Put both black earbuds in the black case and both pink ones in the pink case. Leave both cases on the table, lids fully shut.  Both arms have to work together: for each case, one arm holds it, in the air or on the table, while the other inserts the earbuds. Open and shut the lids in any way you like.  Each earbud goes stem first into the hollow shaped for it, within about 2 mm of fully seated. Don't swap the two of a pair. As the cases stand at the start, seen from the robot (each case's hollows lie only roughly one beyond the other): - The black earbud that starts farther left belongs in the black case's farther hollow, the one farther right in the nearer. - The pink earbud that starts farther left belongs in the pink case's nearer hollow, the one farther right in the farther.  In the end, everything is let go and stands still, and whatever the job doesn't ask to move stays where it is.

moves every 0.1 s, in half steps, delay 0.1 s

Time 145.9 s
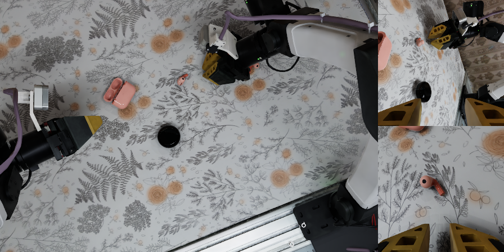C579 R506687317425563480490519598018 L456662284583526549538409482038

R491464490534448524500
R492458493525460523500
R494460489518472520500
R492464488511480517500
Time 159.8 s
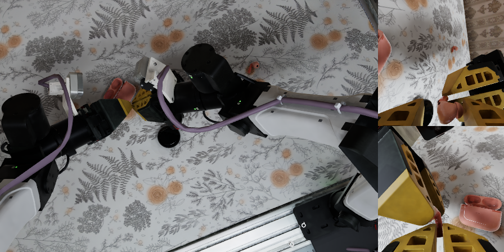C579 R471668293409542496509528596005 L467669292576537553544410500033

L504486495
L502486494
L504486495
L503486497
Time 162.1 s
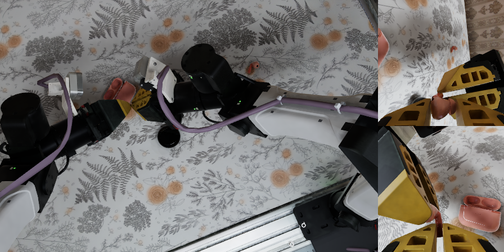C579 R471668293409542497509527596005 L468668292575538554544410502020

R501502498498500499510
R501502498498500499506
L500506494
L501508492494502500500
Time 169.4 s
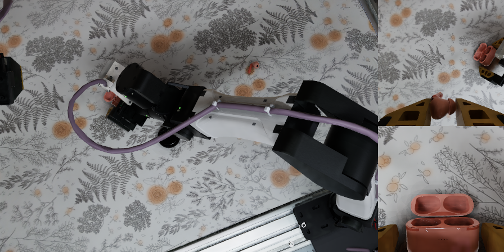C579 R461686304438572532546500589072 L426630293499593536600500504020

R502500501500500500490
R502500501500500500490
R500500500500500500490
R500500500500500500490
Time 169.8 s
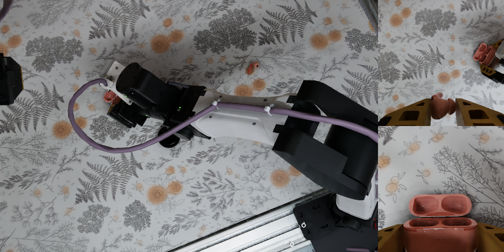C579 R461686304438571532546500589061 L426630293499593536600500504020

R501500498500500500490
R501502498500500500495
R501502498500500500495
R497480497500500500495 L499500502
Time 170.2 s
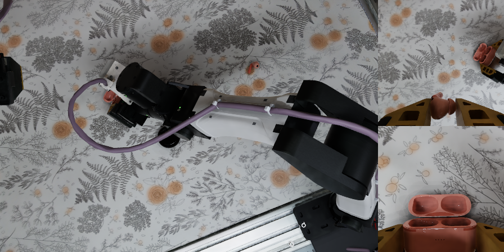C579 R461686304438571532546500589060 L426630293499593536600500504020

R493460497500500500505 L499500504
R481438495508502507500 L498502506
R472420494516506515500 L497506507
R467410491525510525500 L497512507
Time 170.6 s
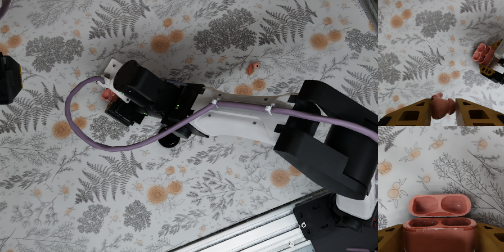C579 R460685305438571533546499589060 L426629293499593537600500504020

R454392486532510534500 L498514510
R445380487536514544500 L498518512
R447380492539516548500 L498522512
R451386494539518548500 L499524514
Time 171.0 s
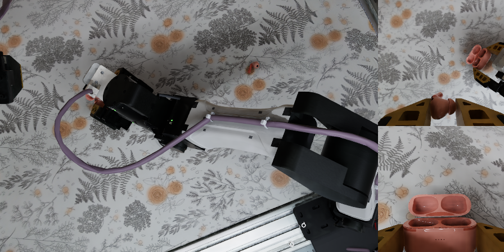C579 R452676302431557545549491587060 L426630293499593537600500504020

R450390496539518548500 L499526514
R451402494538518545500 L499530514
R451420494537518542500 L499534514
R449434493538518540500 L499532513
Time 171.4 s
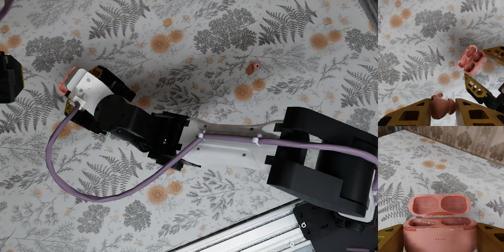C579 R445664301425535556556489582060 L426631294499593536600500504020

R453432495539516539500 L501528513
R465430497532514534500 L499522513
R471426497529512535500 L499518513
R475428497527512534500 L499516513
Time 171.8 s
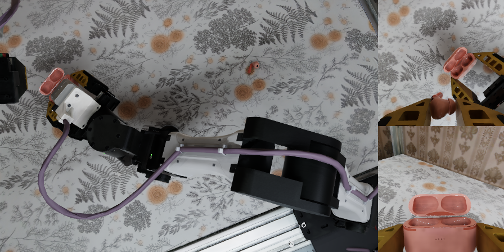C579 R437660300424514564562484577060 L426633294499593535600500504020

R477440493525510529500 L500518511
R485456490519508522500 L499518508
R487460489520506521500 L499516508
R487460489521508523500 L499514508
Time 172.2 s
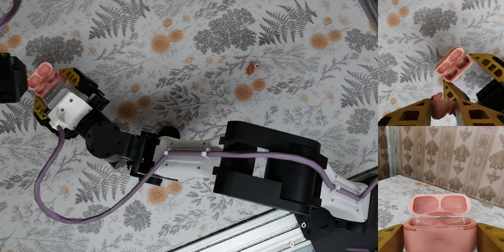C579 R434656300426501567566484573060 L426634295499594535600500504020

R485464488523508524500 L502514507
R486468486520506521500 L502514507
R491468486524508527500 L500510504
R492464486531510531500 L500506506
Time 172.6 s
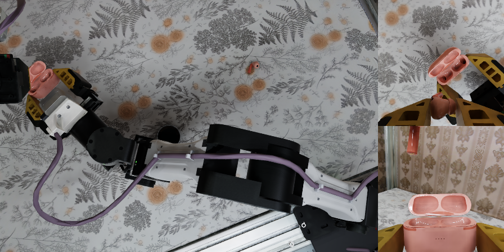C579 R431654300429486569570483569060 L426636295499594535600500504020

R497468486526508527500 L500506504
R504476484517504517500 L500502504
R506474485509502510500
R503470486505500508500
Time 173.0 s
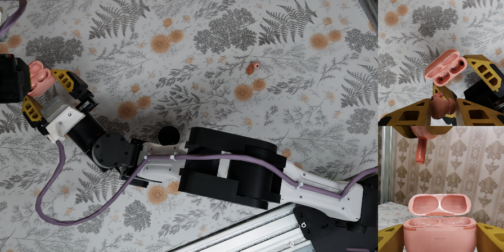C579 R431653300433473569574483565060 L426637295499594535600500504020

R501480487504500506500
R499484487
R498486489
R497490490
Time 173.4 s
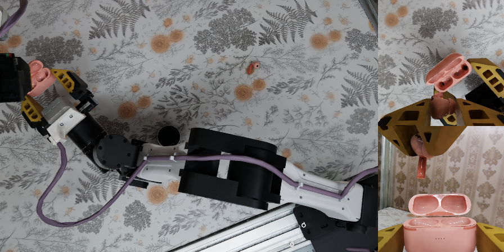C579 R431651299433471569574484565060 L426637296499594535600500504020

R497494497 L501496498
R500496500 L501494498
L499494497
L499492497
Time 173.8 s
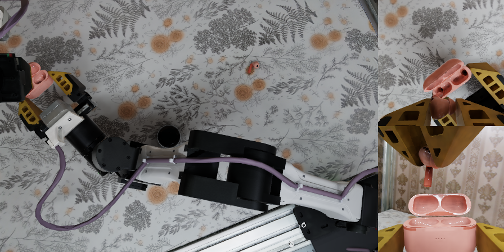C579 R431650298433470568574484565060 L426638296499594535600500504020

L499494497
L501494498
L501496498
hold
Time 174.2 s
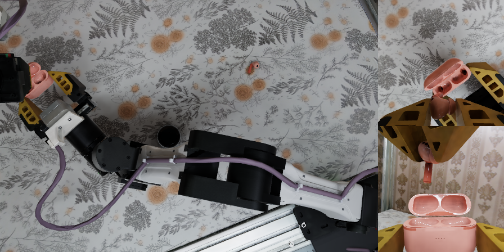C579 R431650298433470568574484565060 L426637296499593536600500504020

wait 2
L498502499498484499500
L498504499497470501500
L496508499496456500500
L497510497493450502500
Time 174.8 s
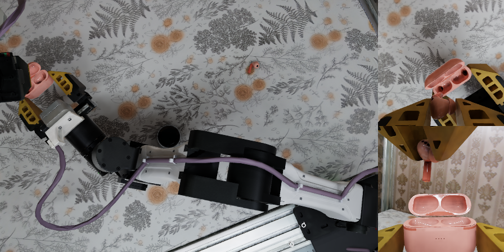C579 R431650298433470568574484565060 L426637296497593536599499511020

L494516498493446502500
L491520496490442503500
L489530496487442501500
L489538496485442501500
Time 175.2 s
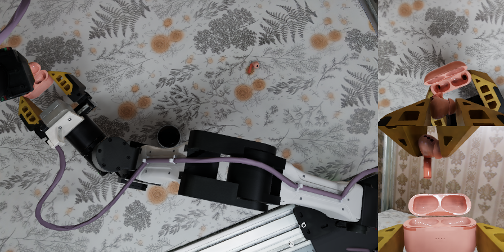C579 R431650298433470568574484565060 L427636295488593535593498536020

L490544494482442502500
L492546493482444502500
L494538493484456502500
L493536491486466503500
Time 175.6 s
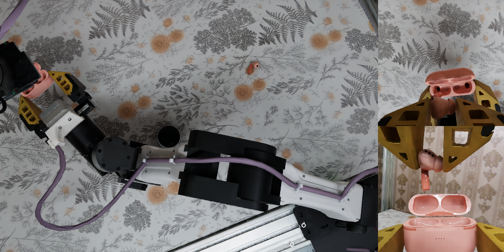C579 R431650298433470568574484565060 L426639296483594530583498556020

L493536491485474505500
L495540492485480505500
L497540492485486505500
L497538492485490505500
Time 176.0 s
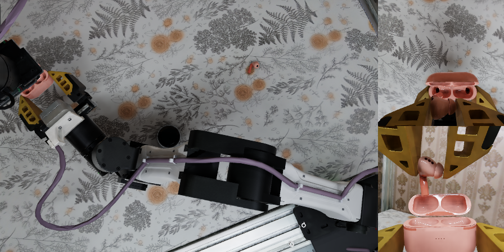C579 R431650298433470568574484565060 L426640296480594528576497565020

L495538492485494505500
L495538490483496506500
L495538490483496506500
L497536490483496504500
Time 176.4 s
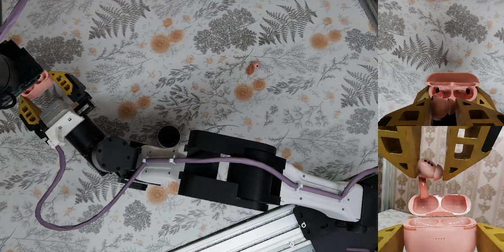C579 R431650298433470568574484565060 L426641296479594527575497567020

L497532490485496505500
L498522493489498502500
L498508493493500502500
L498500495
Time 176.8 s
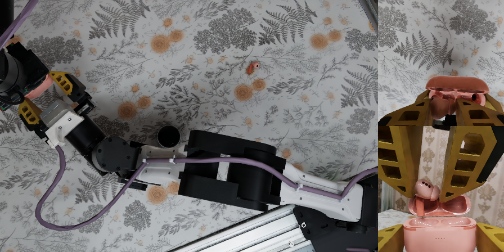C579 R431650298433470568574484565060 L426645295477595522574502567020

L499496497
L499496502
L501496503
L500496504
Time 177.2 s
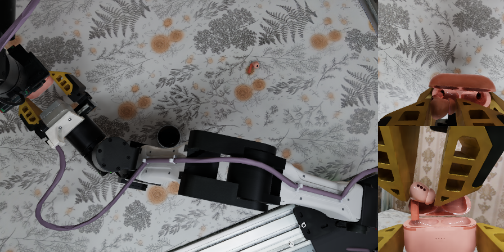C579 R431651298433470568574484565060 L426645294477595520574503567020

L500496504
L500496504
L500496504
L501496503
L499498502
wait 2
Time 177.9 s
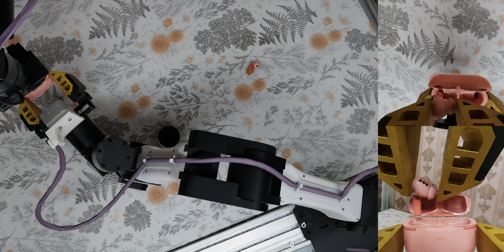C579 R431651298433470568574484565060 L426645295477595521574503567020

L500504496
L500506494
L503508493498500499500
L505510493
L505512493496500500500
L507516494
L505518493494502500500
L505522493494502500500
L502524494492500499500
L500526496492500499500
L502528494491500501500
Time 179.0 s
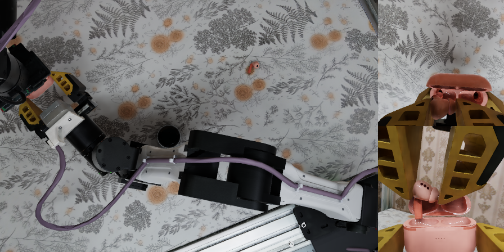C579 R431651298433470568574484565060 L426646295477595520574504567020

L502526494491500501500
L503520493494500500500
L503518493
L503514493
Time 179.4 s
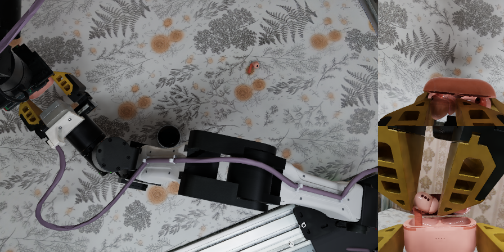C579 R431651298433470568574484565060 L426647295477596518574505567020

L503514493
L503514493
L503514493
L503512493
L501508496
hold
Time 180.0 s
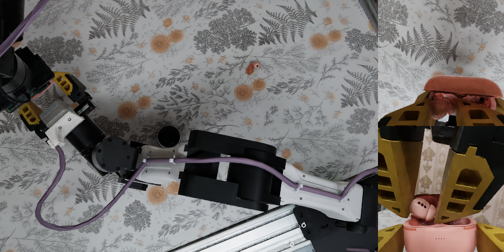C579 R431651298433471568574484565060 L426649294477596516574506567020

R500496500
R500496500
R500496500
R500494500
R500494500 L500500500500500500514
R500494500 L500500500500500500507
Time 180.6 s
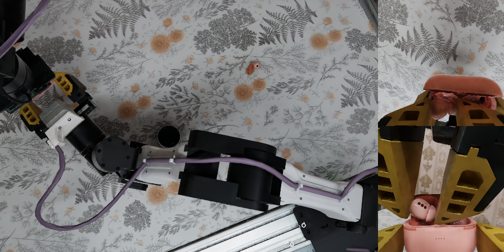C579 R431651298433471569574483565060 L426649294477596516574507567024

R500494500
R501492498
R501492498
R501494498
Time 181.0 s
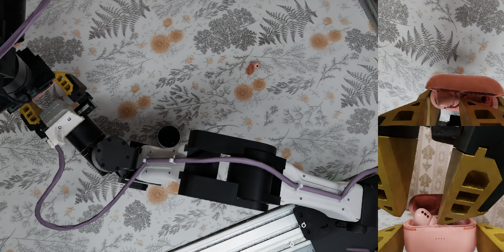C579 R431651298433472569574483565060 L426649294477596516574507567028

R500492500
R501494498
R501492498
R501492498 L500486500
R501492498 L498476499
R501494498 L496466499
R498496499 L494460498
R496504500 L495472496
R496508500 L496486494
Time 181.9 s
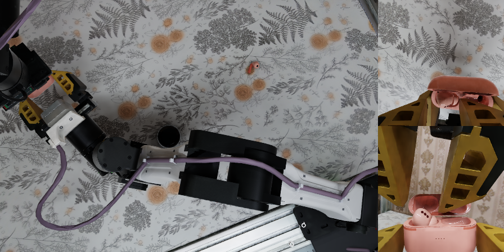C579 R432650298434469569575485565060 L426645295477596518574505567028

R496508500 L497496492
R496508500 L497496497
R496508500 L496494499
R496508500 L498494499
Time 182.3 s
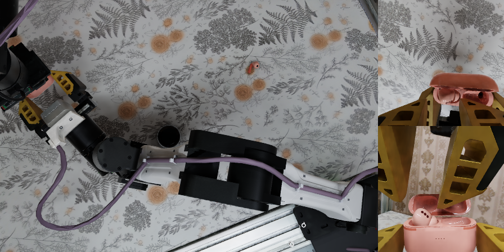C579 R431650298434469568574485565060 L426644294477596516574507567027

R496508500 L498494499
R496508500
R497506501
R497504501
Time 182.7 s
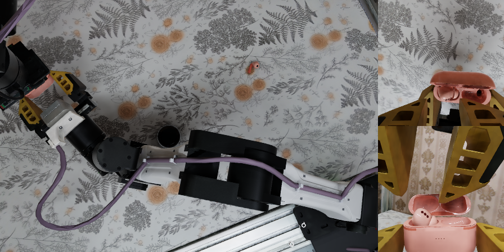C579 R431650298434470568574484565060 L426644294477596516574507567027

hold
hold
hold
hold
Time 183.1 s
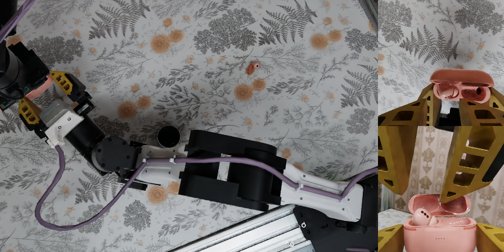C579 R431650298433470568574484565060 L426644294477596516574507566027

R506508502488502491500 L500478496507500498500
R511514504478502485500 L501456492513500499500
R523522507466502478500 L506452485517492485500
R535530509458506475500 L512446481520484471500
R545548511453508473500 L516446474522478459500
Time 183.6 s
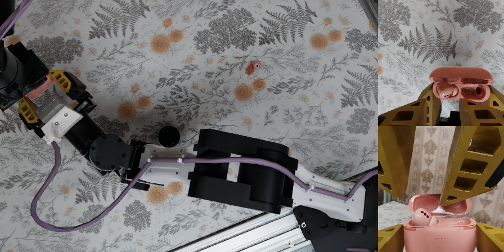C579 R432649298430483570572484568060 L427643293482597517574502567027

R551570513452510469500 L525450469521474452500
R558592516451510466500 L535462464513474449500
R562600518452512464500 L543474465508474445500
R568602518452512464500 L548484465505474444500
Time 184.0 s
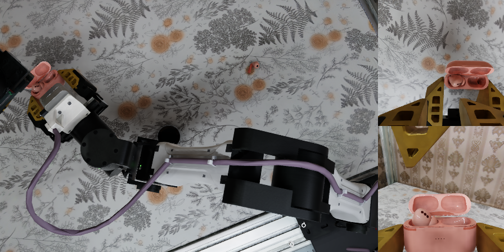C579 R437653298430507571570489571060 L428638290500598521564484575027

R574598520452512464500 L549488461500474444500
R576596519452510464500 L551484462498474444500
R576596514452508464500 L552482465498474444500
R574600507452508464500 L551484464496474445505
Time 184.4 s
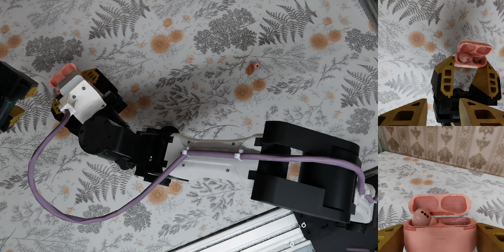C579 R445662302435532569571493570060 L433640285522596518549473583027

R575604506452506464500 L549486463493472446505
R572602502452506464500 L550486466491472445505
R570598502452506464500 L549486468491472445500
R563586499460508470500 L548484471491474447500
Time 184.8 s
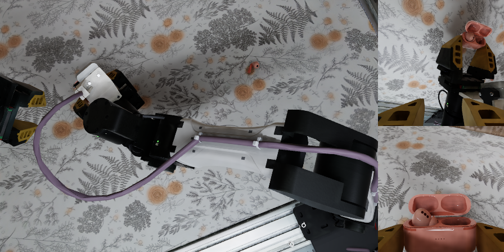C579 R453672303442554561571496570060 L437642280540590514534471590033

R550568498468508477500 L544482476491476451500
R533548498477506487500 L536478484496480462500
R523542501486506492500 L534478483495480464500
R518538505493506495500 L533478483493480463500
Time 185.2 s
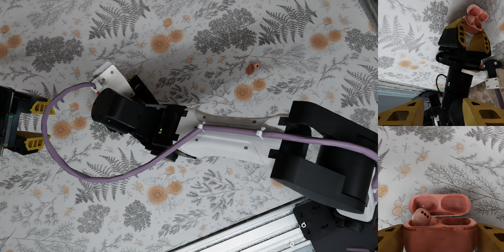C579 R459682302450569552571499570060 L441644277558581512518474595034

R515540506497506497500 L530480484494480466500
R515538506497506497500 L527480485493478463500
R517538507497508497500 L527480485489476461500
R517538507500508496500 L525478486492480465500
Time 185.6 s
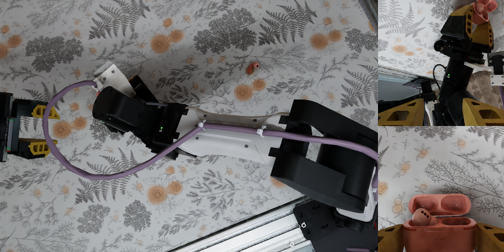C579 R459682302449570551571500570060 L444645275568572511505480598034

R517536507500508496500 L526476489494476461500
R517538507500508496500 L528478487495474457500
R517538507500508496500 L526478489495470451500
R517536507500506496500 L522472493498466450500
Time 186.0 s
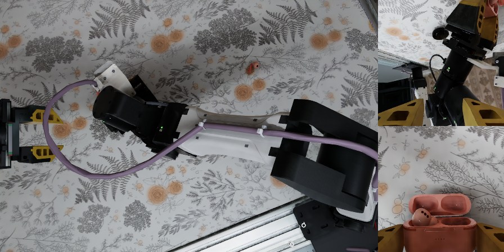C579 R459682302449569551572501570060 L446646273578561514492487599034

R515534506500506494500 L517468500503474460500
R513526505500504494500 L516464502506484474500
R507512505 L516464504508490484500
R503500503 L513470499507494488500
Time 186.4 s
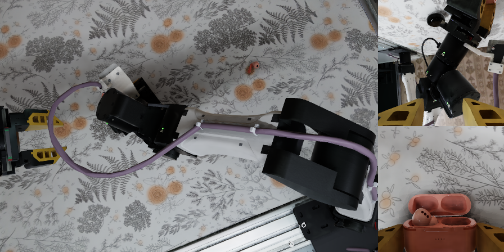C579 R461686303452571551573500569060 L446646273584551521481490598034

L512472496505494491500
L514474492504496491500
L511478494503496493500
L508486497
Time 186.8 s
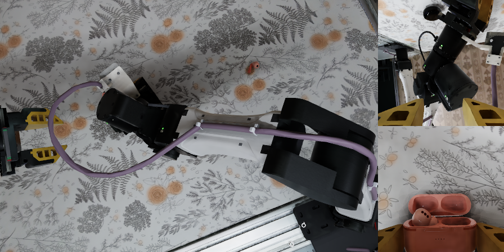C579 R461686303452571552573500568060 L447643273585548524479488597034

L505498498
hold
hold
hold
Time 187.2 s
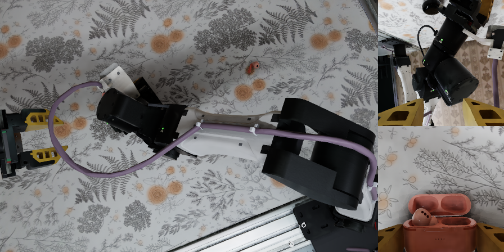C579 R461686303452571552573499568060 L448642273585546524478489597034

hold
R500500500500500500517
R500500500500500500517
R500500500500500500511
